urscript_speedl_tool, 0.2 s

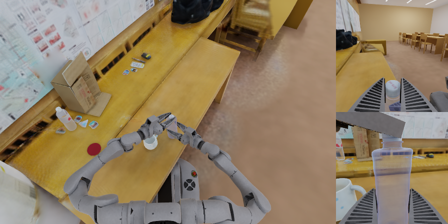R 16 1188 698, -70 25 67, 69 -1 73, 72. L 12 1065 701, 71 25 66, 68 1 -73, 33. Camera 1304, -1 82 57, 100 1 0

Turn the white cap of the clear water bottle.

speedl(in_tool([0.005, -0.001, -0.001, -0.61, 0.02, 0.18]), a=5) # right
rq_move(154) # right
speedl(in_tool([0.019, -0.001, -0.006, 0.54, 0.01, -0.14]), a=5) # left
rq_move(225) # left
